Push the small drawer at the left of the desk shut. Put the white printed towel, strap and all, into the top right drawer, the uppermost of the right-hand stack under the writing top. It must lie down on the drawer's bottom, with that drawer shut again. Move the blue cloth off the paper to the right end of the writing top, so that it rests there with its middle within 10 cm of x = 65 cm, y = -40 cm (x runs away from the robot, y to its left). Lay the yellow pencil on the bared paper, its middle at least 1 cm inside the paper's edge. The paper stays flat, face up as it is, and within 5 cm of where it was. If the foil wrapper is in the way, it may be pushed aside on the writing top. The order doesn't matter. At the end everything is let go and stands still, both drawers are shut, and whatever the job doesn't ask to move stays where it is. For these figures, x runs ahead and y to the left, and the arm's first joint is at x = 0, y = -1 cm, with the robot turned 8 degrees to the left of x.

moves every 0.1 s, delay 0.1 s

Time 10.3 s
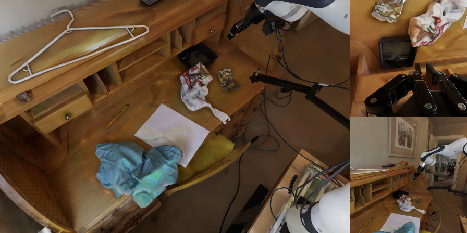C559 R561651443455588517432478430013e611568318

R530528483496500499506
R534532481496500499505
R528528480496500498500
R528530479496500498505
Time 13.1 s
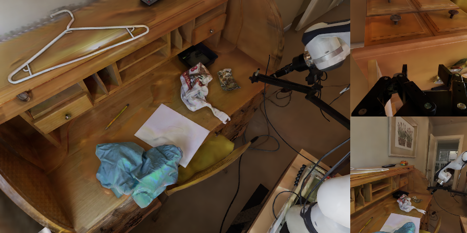C559 R626706435450583525427476436054e635581328

R517536479
R517537481500501500500
R511530484
R509529486499501500500
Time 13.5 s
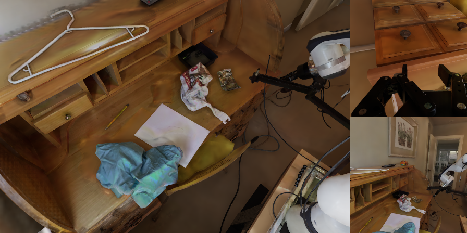C559 R633714432450582527427476437054e639584329

R506525488499501500500
R505523488
R503522488499501500500
R500518488
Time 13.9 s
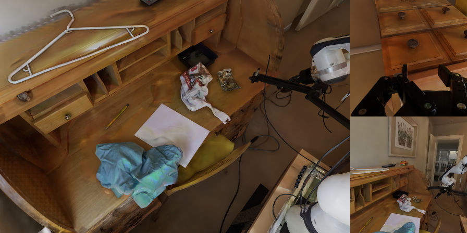C559 R638720432449581529426476437054e642588331

R498516489
R497514489
R496513489499500500500
R496513488
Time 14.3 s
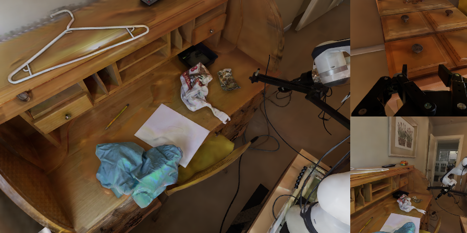C559 R640723432449581530426476437054e644591331

R496513488
R496513488
R494510488
R491508489
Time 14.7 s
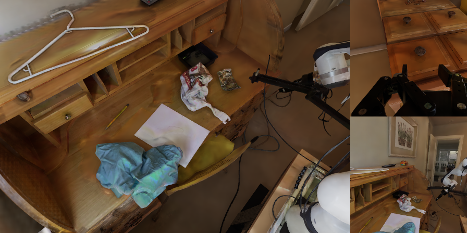C559 R642725431448580530426476437054e645592332

R490506488
R489505488
R489505488
R490505488
